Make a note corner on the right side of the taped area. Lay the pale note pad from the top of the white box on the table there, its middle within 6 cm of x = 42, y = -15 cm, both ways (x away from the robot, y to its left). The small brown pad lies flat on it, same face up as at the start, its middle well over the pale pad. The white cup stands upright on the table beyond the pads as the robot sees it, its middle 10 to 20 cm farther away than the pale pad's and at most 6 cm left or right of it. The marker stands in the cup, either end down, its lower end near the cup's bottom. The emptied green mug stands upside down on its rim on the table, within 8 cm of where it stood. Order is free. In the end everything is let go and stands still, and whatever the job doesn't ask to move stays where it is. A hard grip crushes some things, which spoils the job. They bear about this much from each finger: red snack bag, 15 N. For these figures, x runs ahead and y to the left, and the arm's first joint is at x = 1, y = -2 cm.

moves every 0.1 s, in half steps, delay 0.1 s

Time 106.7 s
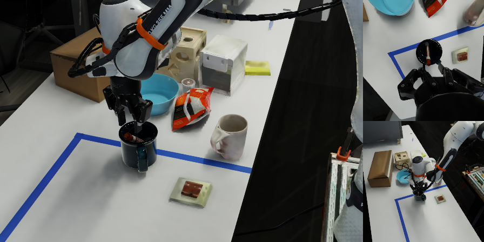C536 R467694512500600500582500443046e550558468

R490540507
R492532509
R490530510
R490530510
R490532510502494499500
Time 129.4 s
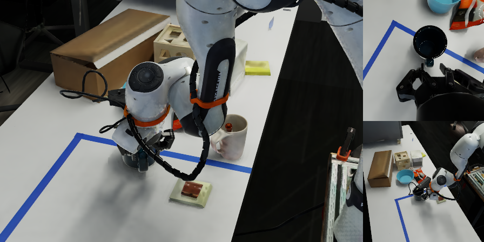C536 R476710503493592538598499520055e536560446

R487512510
R488512511
R490512510
R492510506
R495506504
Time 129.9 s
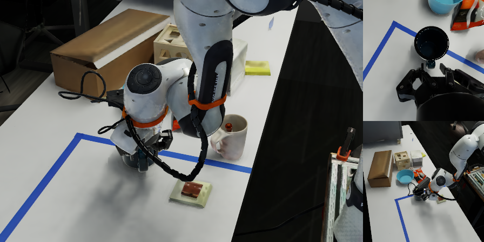C536 R475711504493592538598499520055e535561446

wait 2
R502496499
R502496499
R502496499
R502496499
R502496499
R502496499
R502496499
R502496499
R502496499
R502496499
R502496499
R502496499
R503496498
R503498498
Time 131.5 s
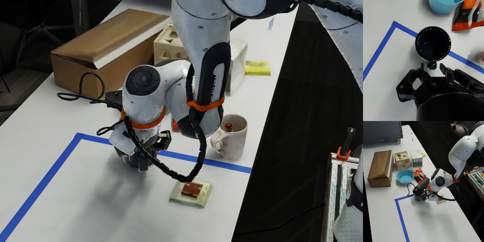C536 R474711505492592539598500520055e534562447

R503498498
R505500496
R506500498
R506500498500500500460
R503500498500500500460
R503500498500500500460
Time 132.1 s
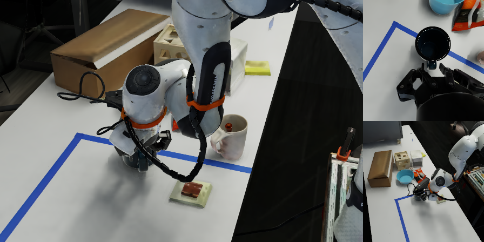C536 R474711504493592539598499520042e534562447

R502498499500500500460
R500500500500500500468
R500500500500500500475
R500500500500500500475
R500500500500500500475
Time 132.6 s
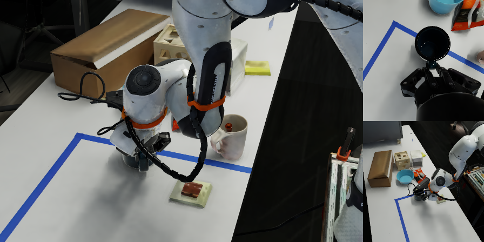C536 R474711504493592539598499520026e536561448

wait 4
R497494502494502499490
R494490505490506500490
R488478511478512497490
R484468519466516495490
R478458527458518494490
R475452534454520495490
R473452538452520496490
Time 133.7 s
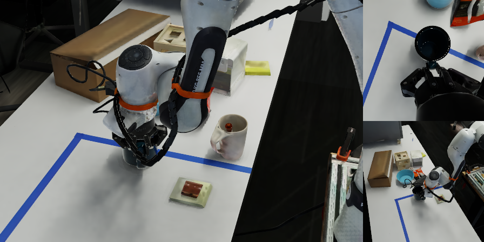C536 R473707507498598522600500508026e543559459

R468454537450520497490
R462456536448520501490
R459460536448520504490
R454466532446520508490
R449470529444520509490
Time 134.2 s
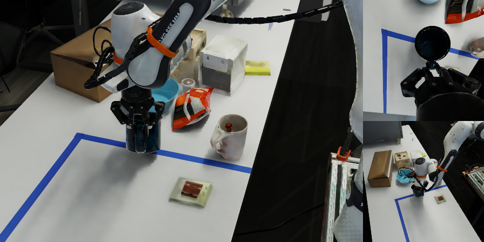C536 R473698514502600494600498492026e552559471

R446472521442520513490
R441470515442520516490
R437470503442522519490
R434468492443522521490
R431470479443522523490
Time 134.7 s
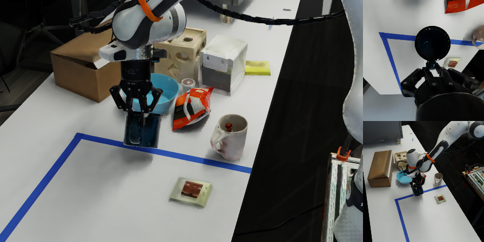C536 R469693516496594466597496477026e556565481

R431470469444522525490
R434476462443522528490
R435478461443524531490
R442482463444524532490
R447484470445526534490
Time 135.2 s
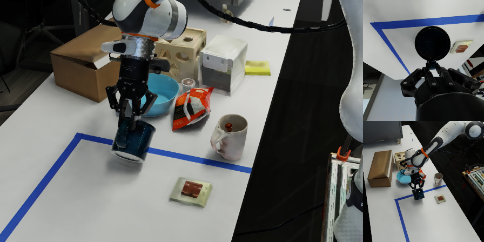C536 R463692508481580443593496463026e559573488

R457490480445526537490
R464492489446526538490
R470494500453524538490
R473490508461520535490
R476494511469516531490
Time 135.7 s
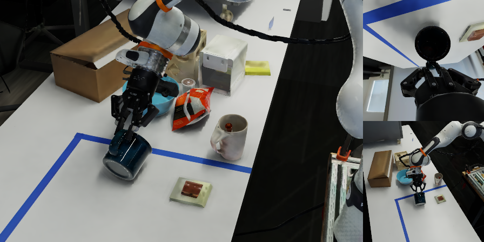C536 R462694504463560429587495450026e564580495

R473496508473512528490
R470500507479510526490
R469504506481510524490
R470506507484508522490
R472506509487506520490
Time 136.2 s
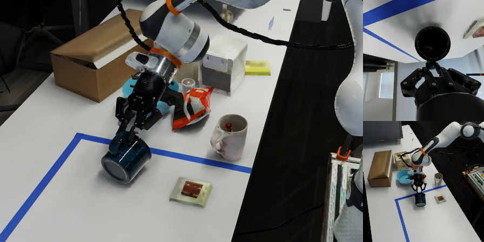C536 R462695504456551426585495447026e567584499

R474504512489506518490
R474504512492506519490
R476504511493506518490
R476504511493506518490
R476504511493506518490
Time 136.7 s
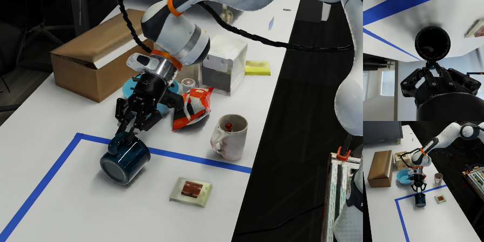C536 R462695504456550425584495446026e568586500

R476504511493504518490
R477502513495504514490
R480502513497504512490
R481502512497504512490
R483500510497504510490
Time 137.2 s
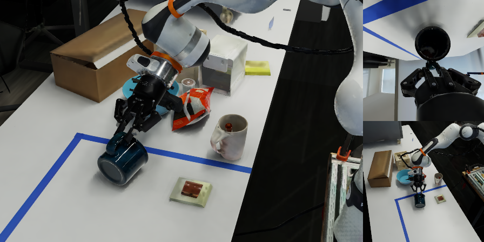C536 R461696504453546425584498446026e568588500

R487500510498504507490
R490498507
R494498505
R498496504
R500496503
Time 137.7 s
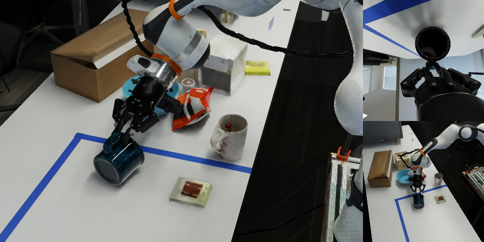C536 R459696505451544425583500445026e568590501

R500496503
R500496503
R500496503500500500514
R501496502500500500513
R500496500500500500513
